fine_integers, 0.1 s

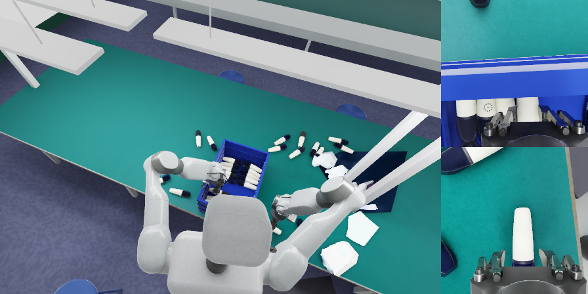R 296 -304 43, -4 2 -100, -91 42 5, 56. L 462 25 53, -2 -7 -100, 96 -27 0, 33. Camera -108 1 1444, 55 3 -83, 9 -100 3
29581,-30370,4312,16831,-26212,-598,5644,46197,2525,5265,24683,18714,-903,3331

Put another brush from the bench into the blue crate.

29293,-30416,2085,16754,-26182,-669,5759,46486,2675,2836,24717,18767,-714,1960
